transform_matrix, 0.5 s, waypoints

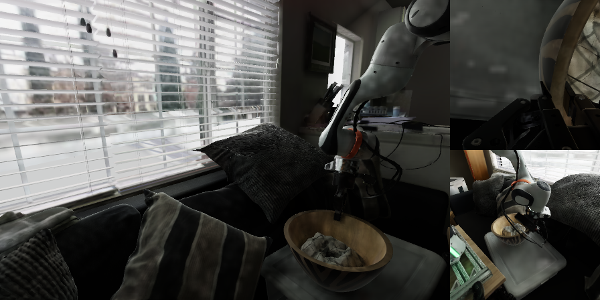R 425 -137 299, -1 33 -94, -10 94 33, 19. Camera 212 701 732, 67 -71 -21, -73 -68 -3
matrix: -0.995 -0.102 -0.011 0.425 -0.100 0.938 0.332 -0.137 -0.024 0.332 -0.943 0.299; gripper: 0.019

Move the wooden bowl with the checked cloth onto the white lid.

matrix: -0.995 -0.091 -0.033 0.402 -0.097 0.925 0.367 -0.119 -0.003 0.368 -0.930 0.286; gripper: 0.000
